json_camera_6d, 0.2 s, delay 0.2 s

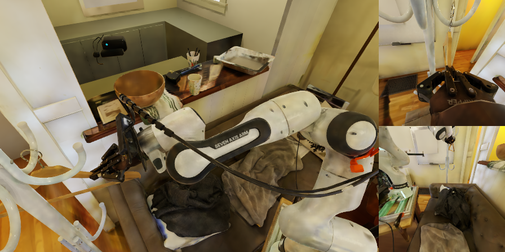R -274 141 564, -87 49 5, -34 -66 67, 12. Camera 1045, 0 -73 -69
{"arm": {"position": [-0.274, 0.141, 0.564], "rotation": [-0.364, -0.568, -0.738, -0.338, -0.658, 0.673], "gripper": 0.012}}

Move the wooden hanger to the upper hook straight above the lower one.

{"arm": {"position": [-0.290, 0.151, 0.579], "rotation": [-0.374, -0.555, -0.743, -0.320, -0.675, 0.665], "gripper": 0.000}}
